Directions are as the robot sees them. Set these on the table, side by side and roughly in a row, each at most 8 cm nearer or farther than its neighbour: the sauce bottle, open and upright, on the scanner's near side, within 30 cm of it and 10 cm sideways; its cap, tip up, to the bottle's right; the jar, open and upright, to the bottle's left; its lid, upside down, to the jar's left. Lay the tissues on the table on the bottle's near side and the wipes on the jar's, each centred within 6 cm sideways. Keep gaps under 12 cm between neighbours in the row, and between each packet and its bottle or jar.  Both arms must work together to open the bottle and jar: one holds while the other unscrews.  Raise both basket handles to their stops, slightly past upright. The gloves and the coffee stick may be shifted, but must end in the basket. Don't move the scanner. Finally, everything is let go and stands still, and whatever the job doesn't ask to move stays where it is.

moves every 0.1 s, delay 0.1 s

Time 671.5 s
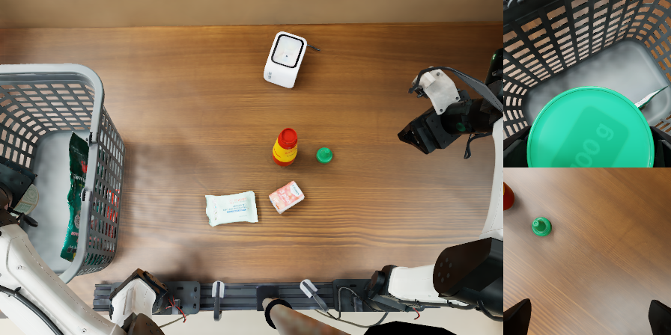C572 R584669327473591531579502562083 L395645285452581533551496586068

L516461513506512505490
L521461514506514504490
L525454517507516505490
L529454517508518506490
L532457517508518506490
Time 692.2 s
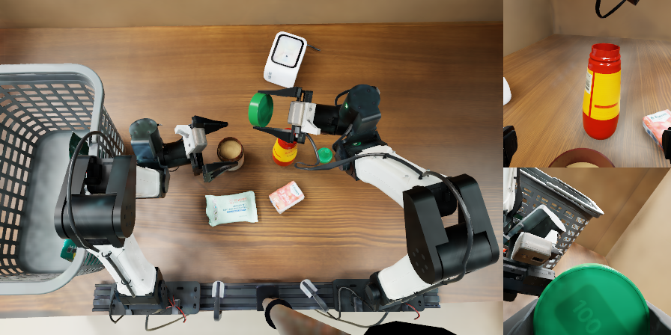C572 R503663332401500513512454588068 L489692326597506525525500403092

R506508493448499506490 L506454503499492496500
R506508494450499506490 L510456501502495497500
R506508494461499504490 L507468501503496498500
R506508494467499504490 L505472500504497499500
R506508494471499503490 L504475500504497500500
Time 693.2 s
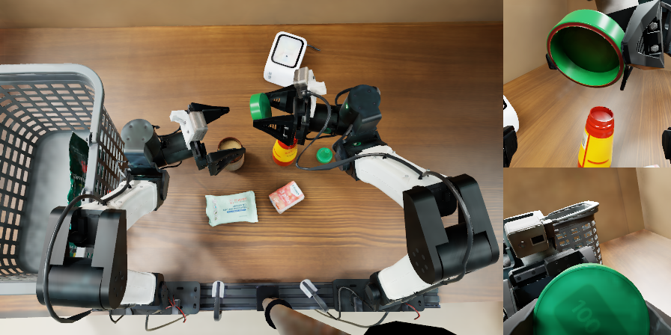C572 R503663331401499513512532594068 L493671325594502534534494406092

R506508494485499501490 L502480501508499501500
R506508494486499500490 L503479501508499501500
R506508495488499500490 L503479501508499500500
R506508495471499503490 L502480502509499500500
R506507495453499506490 L501483503509499501500
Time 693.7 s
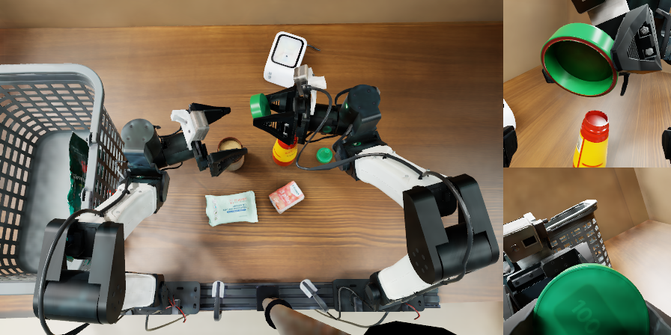C572 R503664331401500513511546588068 L494669324594503534534492406092

R506507495438499508490 L501485503509499501500
R506508495431499509490 L501484503509500501500
R506508495428499509490 L501485503509500501500
R506508495426499509490 L501485503509500501500
R506508496446499506490 L501486503508500501500
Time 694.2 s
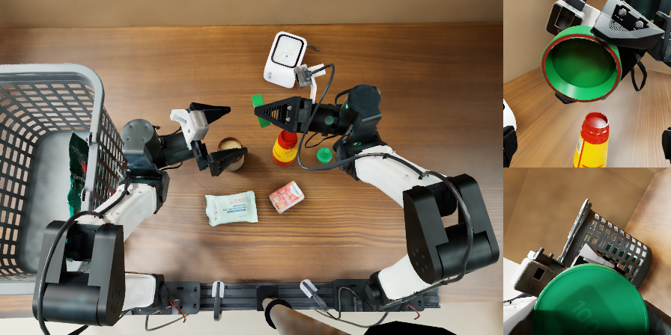C572 R503663331401499513504593536068 L494668324594502535535493406092

R506508496465499504490 L501489503507500501500
R506508496482499501490 L500494502504500501500
R506508496490499500490 L500498501
R506507496494499500490
R506507496496499499490
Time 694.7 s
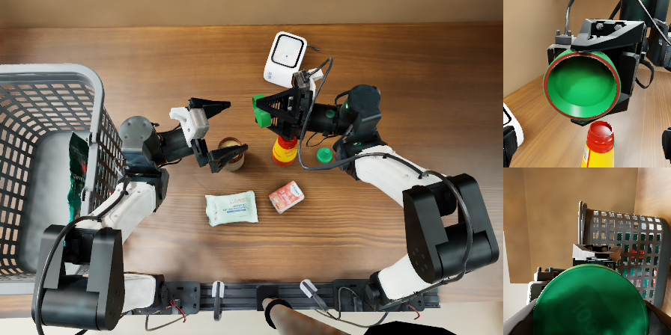C572 R504664331401499513500600501068 L494665324594501534534499406092

R505507496497499499490
R502505496
R501502497
R501501498
hold
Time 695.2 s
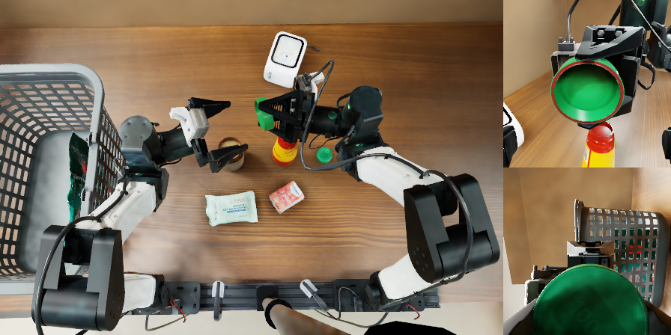C572 R505665330401501512500600497068 L494665324594501534534500406092

hold
hold
R500498500
R500498500
R500498500
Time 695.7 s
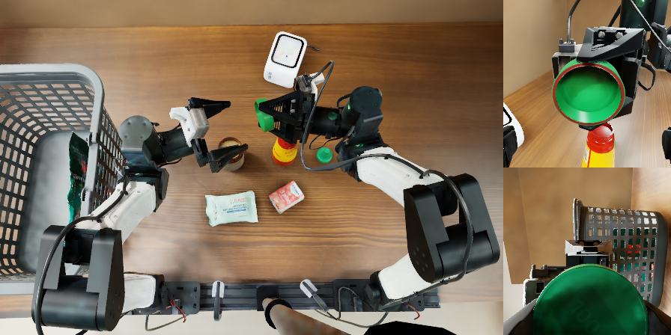C572 R505666330401501512500600497068 L494665324594501534534499406092

R500498500
R500498500
R500498500
R500498500 L510501504
R500498500 L519502508
R500498500 L524503510
R500498500 L521508513
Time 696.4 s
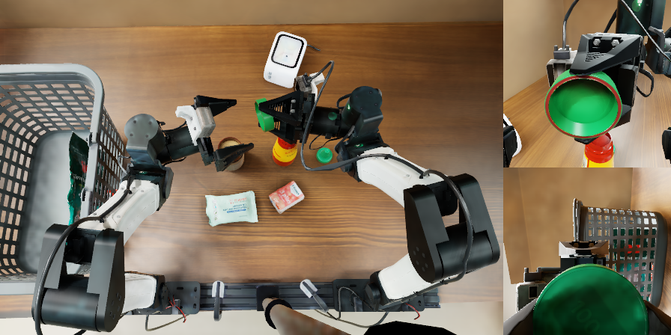C572 R505666330401501512501600497068 L498663325594500533533501406092

R500498500 L517510512497497500500
R500498500 L510509510498497500500
L508508509498498500500
L508508509497499500500
L510508508497499500500
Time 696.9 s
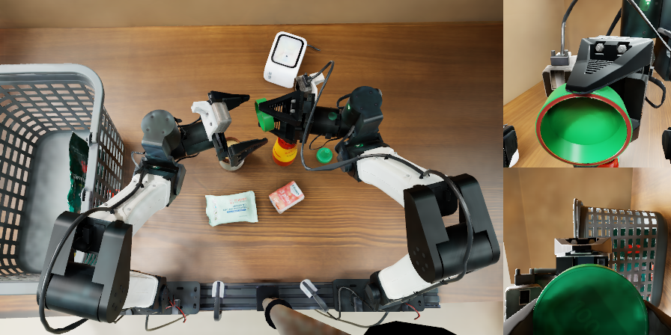C572 R505666330401501512501600498068 L504663327594500534534502406092

L509509507497499500500
L509510507497499500500
L509510507497499500500
L507509506497499500500
L504509505497500500500
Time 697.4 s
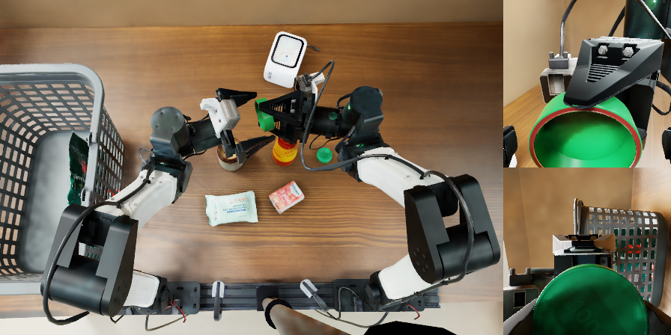C572 R505665329401501512500600498068 L508663329594500534534502406092

L502509504497500500500
L502509503497500500500
L502509503497500500500
L502509503497500500500
L501508502
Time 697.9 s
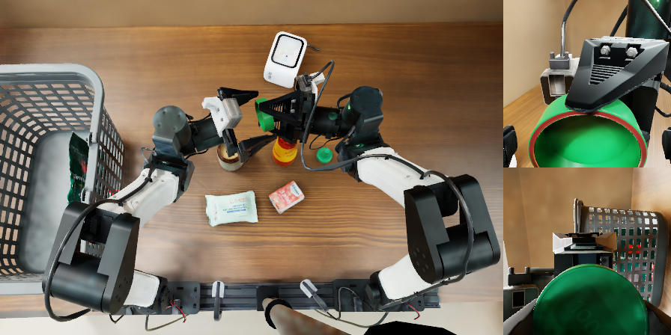C572 R505665329401501512500600498068 L508664330594501535535502406092

L500504501
hold
hold
hold
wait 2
L500501500500500500464
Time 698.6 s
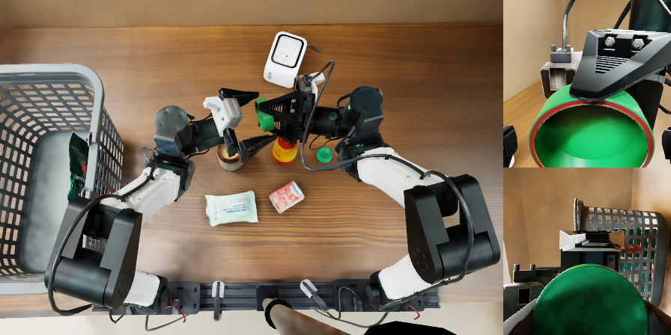C572 R505665329401501512500600498068 L509665330594501535535500406092

L500501500500500500465
L500501500499500500484
L500501500499500500490
L500501500499500500490
L500501500500500500490
R500500500500500500524
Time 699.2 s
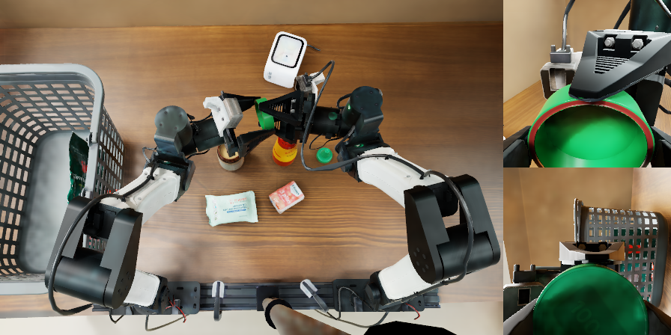C572 R505665330401501512500600498068 L509665330594501535535500406068

R500500500500500500524
R500500500500500500514
hold
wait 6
R512500499
R523500497
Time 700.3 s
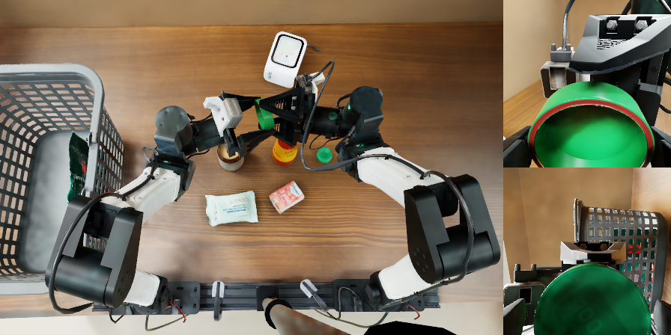C572 R505665330401501513500600498090 L509666330594501535535500406068

R533500495501501499500
R534502491501500498500
R533502489504501496500 L489503496498499502490
R533502488508502494500 L479507494495497504490
R533500488513504492500 L472511491493496508490
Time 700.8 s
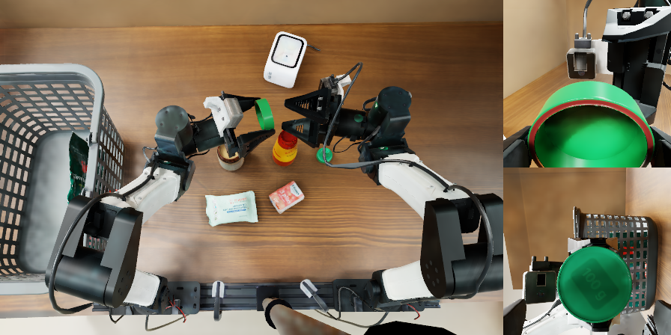C572 R519665329402504518503600495090 L508667330594503535535497407068

R533498489518506490500 L469510490494495510490
R532498490521507488500 L471511489495495512490
R533499492523507486500 L472513490495495513490
R533499495523508485500 L473515494495494515490
R534498499525509485500 L473512499497493516490
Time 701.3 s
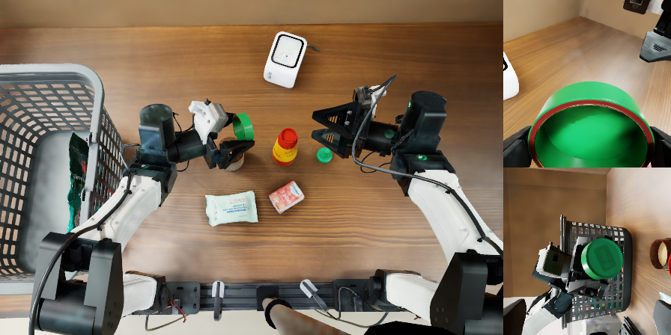C572 R533665323405515529516599502090 L497678326588527539545480413068

R535495501525509484500 L474508504498493517490
R535496500523509484500 L473506506498493518490
R535496501521509484500 L473507507497492518490
R536494501521509484500 L473508507497492518490
R536494500520509484500 L474510507495492518490
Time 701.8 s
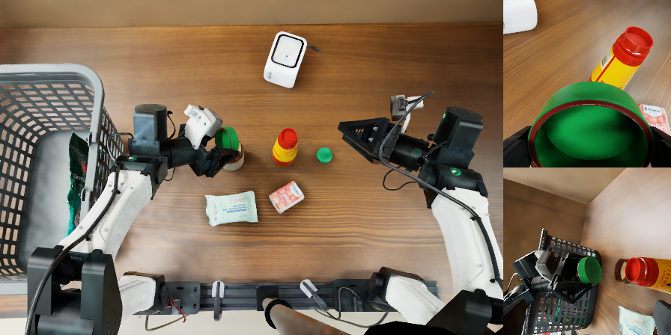C572 R547665321414523546534592518090 L487688324575554538558474422068

R536494500519509483500 L473512508493491518490
R536494500518509483500 L473515508492491519490
R536494500518509484500 L472520507490491519490
R524495501514506488500 L472522506488491519490
R512497501508502493500 L473521506488491518490
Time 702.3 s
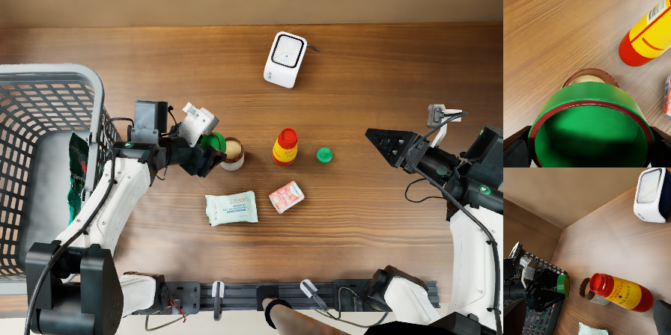C572 R562663319427526563553579530090 L478695323556575534571477434068

R504501502503500497500 L474520506488490518490
R503503502 L475520505487490518490
R502503502 L476520505487489518490
R502503502 L478520506487488518490
R502503502 L480520505486488518490
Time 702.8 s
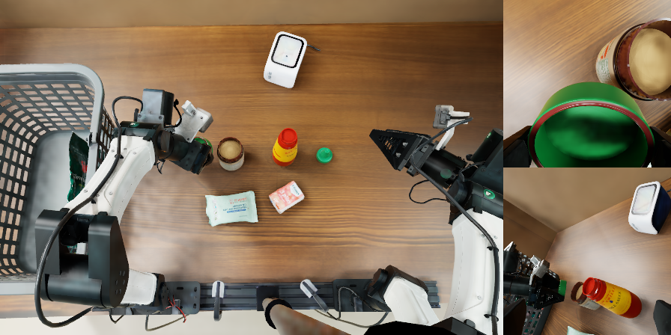C572 R563662319428526565557575533090 L469705324533592522583483447068

R502503502 L480520505486488518490
R501503502 L481523506487488517490
R501502502 L482524505488488517490
L486517503492491512490
L489515502494493509490
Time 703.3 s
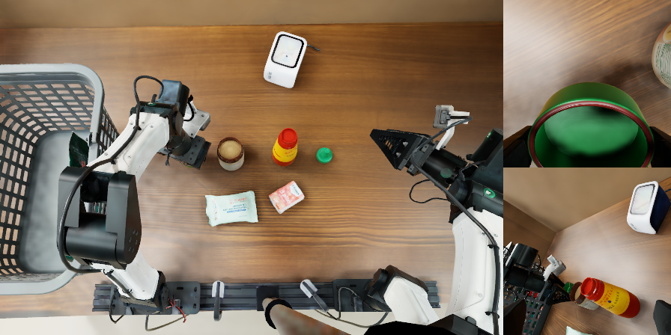C572 R564663320428526565557575533090 L463715325510599505591492460068

L492513503496494507490
L494514502496495506490
L495514501496496505490
L497511502498497504490
L498509503499498503490
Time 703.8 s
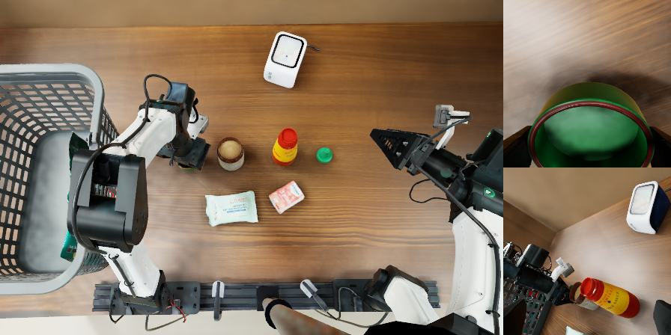C572 R564663320428526565557575533090 L460722325503600499594497466068

L499508503
L499508502
L499509501
L499508499
L499506497
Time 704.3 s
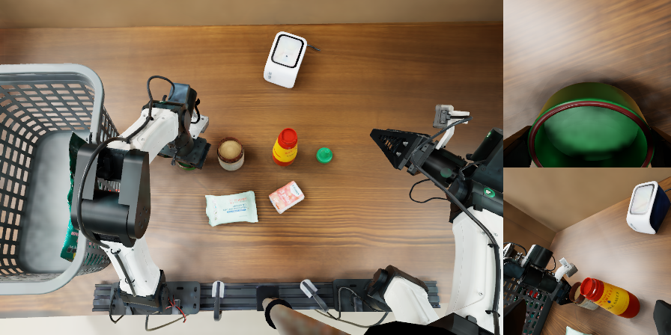C572 R564663320428526565557575533090 L460724326501600500594499467068

L499505496
L499505495
L499505495
L499504495
L499504495
L499503496
L500502496
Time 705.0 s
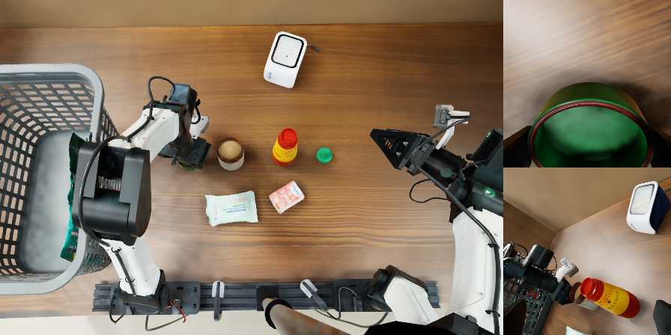C572 R564663320428526565557575533090 L460725327501600500595499467068

L500502497
L500502497
L500502497
L500502497
L500502497
L500502497
L500501498
L500501498
L500501498
L500501498
L500501498
L500501498
L499501498499500500519
L499501498499500500519
L500500501500500500512
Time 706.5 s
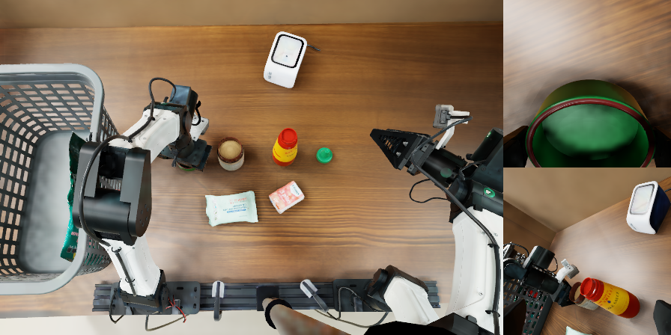C572 R564663320428526565557575533090 L459726325500600499595500467079

L500500500500500500500
L500500500
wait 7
L500485501
L500470501
L501456508503500499500
L503444521510500499500
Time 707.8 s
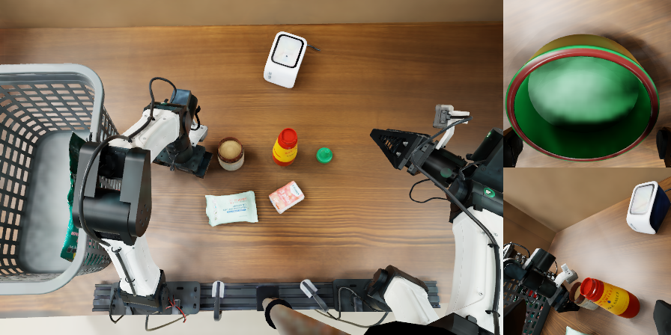C572 R564663320428526565557575533090 L459725319498599488595498468085

L499428532519495501494
L494417536524490503494
L494433533522491503491
L491432531523488504493
L487428527522486506500
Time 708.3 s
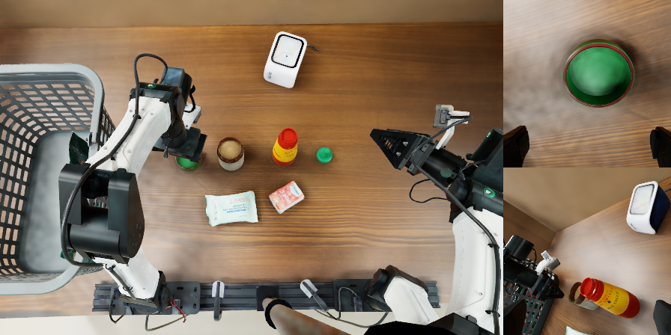C572 R564663320428526565557575533090 L457706325496600498596503474075

L484416530525483507493
L487428528524487505493
L486427526524486506500
L483425522522484507493
L480414526526482508493
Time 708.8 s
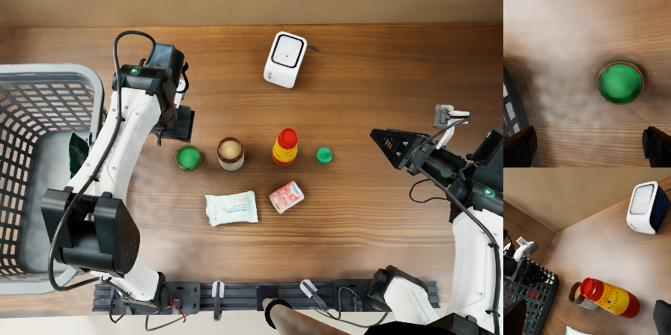C572 R564663320428526565557575533090 L453687331487598513599514490065

L485431522523486506490
L483430519522485506493
L480425516522484507500
L475416522526481507493
L471420523525479508493
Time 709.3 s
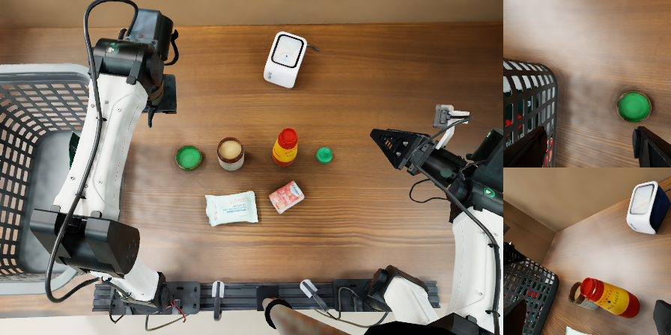C572 R564663320428526565557575533090 L447664338475592529597522512052

L466438519520478506493
L462452517518478504500
L457469512518476501500
L457478508519476500500
L462486505519477498500
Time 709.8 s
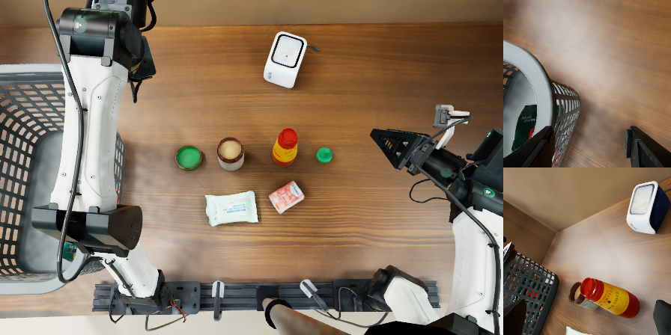C572 R564663320428526565557575533090 L436648346462584538589522540044

L467491498516480497500
L472485494516483497500
L480476492515488499500
L484474492515490499500
L486475493514491500500
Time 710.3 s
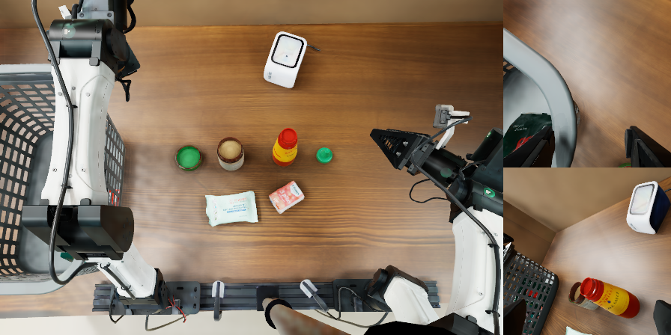C572 R564663320428526565557575533090 L426654348457582537580515558044

L484478493513491500500
L484478493513491500500
L485477493513491500500
L485479493512491500500
L485481494511492500500
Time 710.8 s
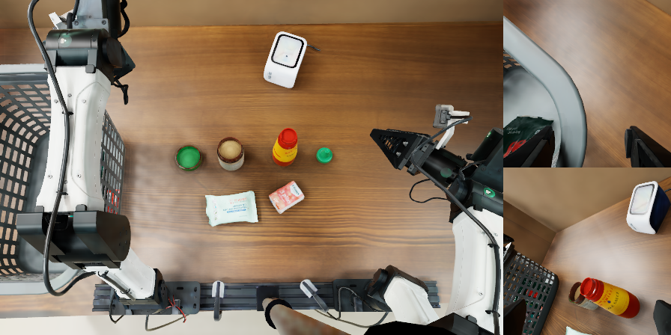C572 R564663320428526565557575533090 L423655348456580540575508566044

L487481494510493500500
L490480494508495500500
L493476495508497501500
L494475496509498501500
L494475496509498501500
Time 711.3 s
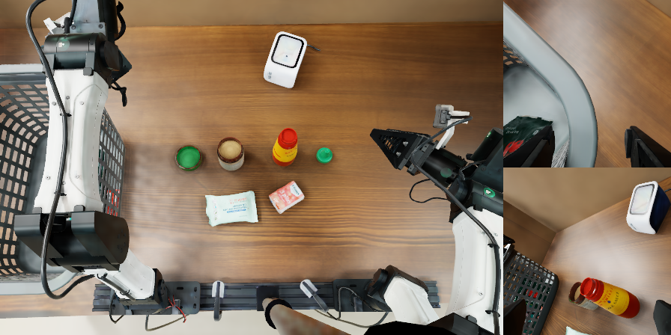C572 R564663320428526565557575533090 L421657348455580540572506569044

L494475495508498501500
L495477494507498501500
L496482497505498501500
L498490500503499501500
L498495502
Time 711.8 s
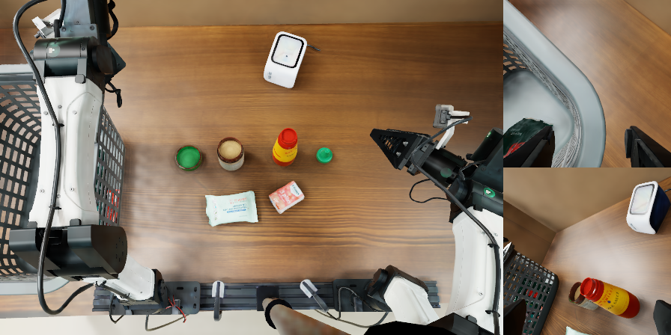C572 R564663320428526565557575533090 L420652346454577544571502571044

L498496502
L499497502
L499497502
L500500501
hold
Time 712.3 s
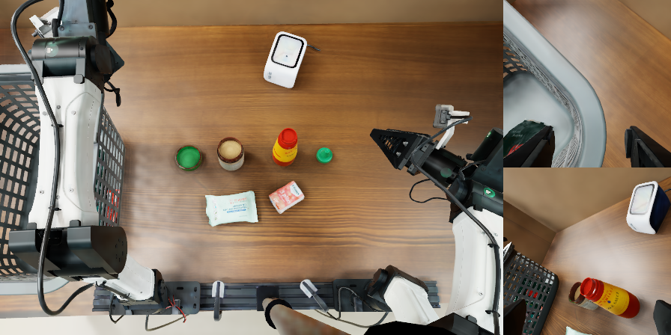C572 R564663320428526565557575533090 L420650347453576544570502571044

hold
hold
L500506500
L499510500
L499514499
L500517495497500500500
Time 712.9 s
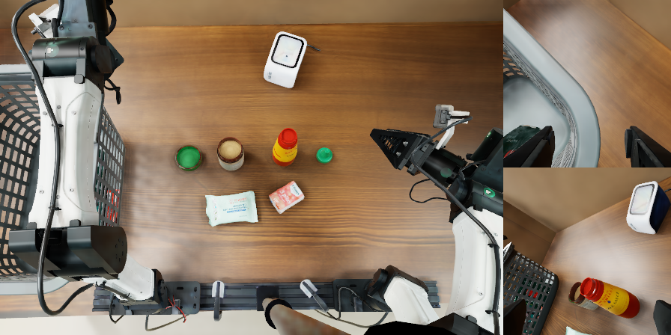C572 R564663320428526565557575533090 L420650348453575546570500571044

L500515494
L500512494
L500510494
L500509494
L500510493
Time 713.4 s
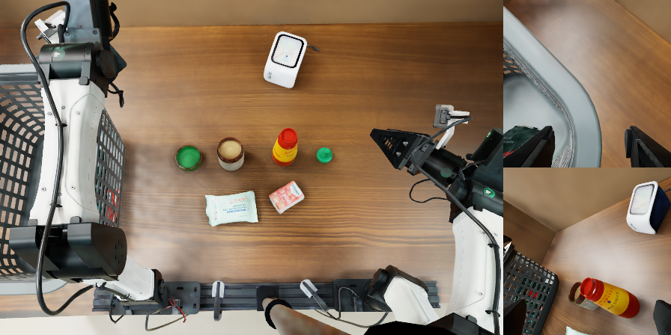C572 R564663320428526565557575533090 L419654349453575546570501571044

L500509493
L500507494
L500506494
L500505494498500500495
L500505494498500500495
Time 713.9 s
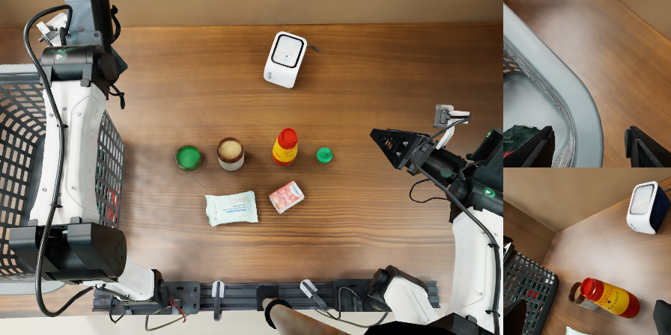C572 R564663320428526565557575533090 L419655348453575546570501571043

L500505494498500500494
L500504495498500500494
L500503497499500500494
L500502498499500500494
L500501499499500500494
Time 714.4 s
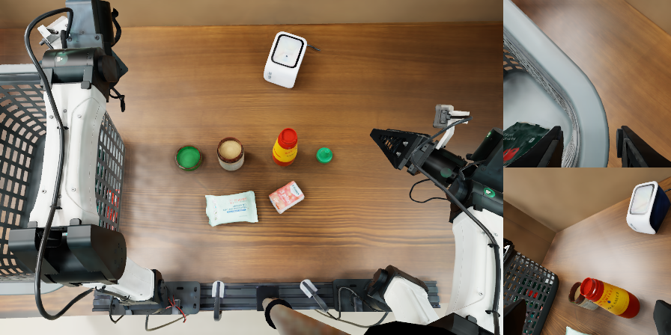C572 R564663320428526565557575533090 L419656347453576545570502571032

L500500500500500500494
L500500500500500500494
L500500500500500500494
L500500500500500500494
L501500500500500500494
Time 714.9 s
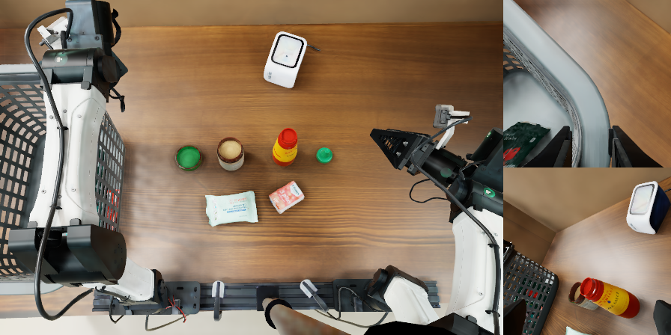C572 R564663320428526565557575533090 L419656347452576544570502572021

L502500501500500499494
L503500501500501499494
L503500501500501499495
L503500501500501499495
L503500501500501499507
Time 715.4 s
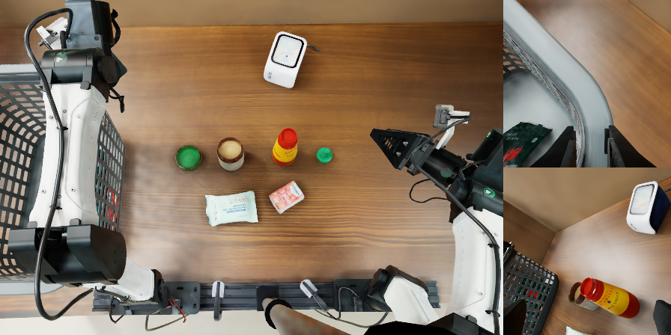C572 R564663320428526565557575533090 L419656347452576544569503572017

L502500501
L502500501
L502500501
L502500501
L502500501
hold
L501490500509500500500
L501480499517500500500
L501473496524500500500
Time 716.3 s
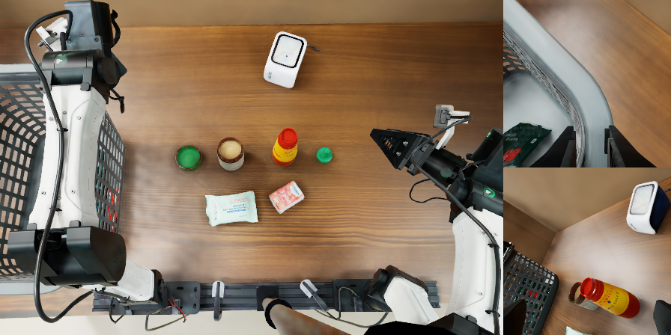C572 R564663320428526565557575533090 L419655347451574547569500572017

L501471493525500500500
L501473490524501500500
L501476488524501500500
L501477486524501500500
L501479485523501500500
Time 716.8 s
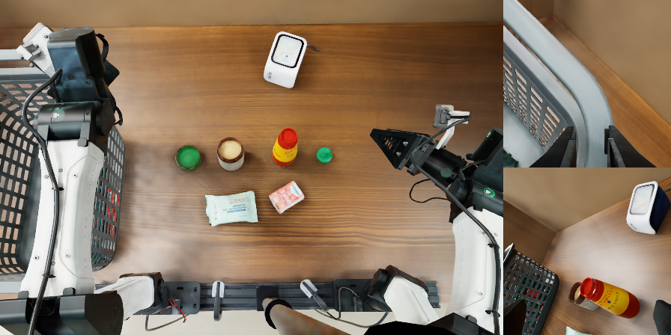C572 R564663320428526565557575533090 L419642344451550571569473567017

L501481483523501500500
L501483482523501500500
L501485480523501500500
L501486480522501500500
L501489479522501500500
